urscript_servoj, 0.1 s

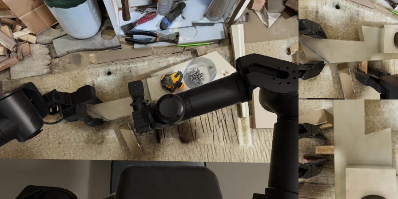R joints 92 -162 -70 -119 -162 -3 -72, 257 41 20, 0 0 -100, 24 -97 0, 56. L joints 52 92 41 -140 45 51 -36, 303 228 53, 9 -36 -93, -97 -25 0, 62. Camera 152 7 854, 25 4 -97, 2 -100 -4
servoj([1.6112, -2.8290, -1.2229, -2.0746, -2.8360, -0.0546, -1.2615]) # right
rq_move(122) # right
servoj([0.9122, 1.6037, 0.7183, -2.4424, 0.7929, 0.8856, -0.6341]) # left
rq_move(109) # left

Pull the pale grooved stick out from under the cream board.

rq_move(219) # right
servoj([0.9009, 1.6136, 0.7295, -2.4427, 0.8019, 0.8975, -0.6506]) # left
rq_move(206) # left
